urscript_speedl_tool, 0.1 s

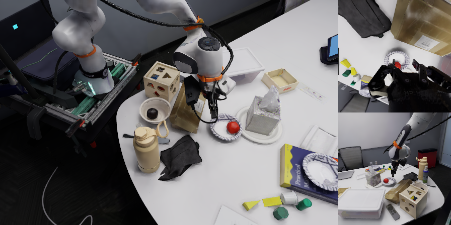R 192 709 563, 19 98 -1, -2 1 100, 64. Camera 834, 0 79 62, 100 0 0

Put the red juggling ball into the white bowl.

speedl(in_tool([-0.093, -0.017, 0.049, 0.05, -0.08, 0.12]), a=5)
rq_move(68)
